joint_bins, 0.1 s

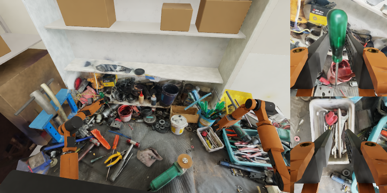R joints 144 -73 -101 -47 24 88 -24, 613 -385 143, 19 8 -98, 36 -93 0, 20. L joints -94 -115 76 -112 -12 46 16, 642 363 303, 94 -10 -32, 3 -93 37, 25. Torso joints 406. Base. Head 8 44. Camera 55 10 924, 72 10 -69, 14 -99 0

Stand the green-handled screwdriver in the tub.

128 128 128 128 128 128 128 74 117 129 133 148 162 118 77 0 128 128 128 128 128 128
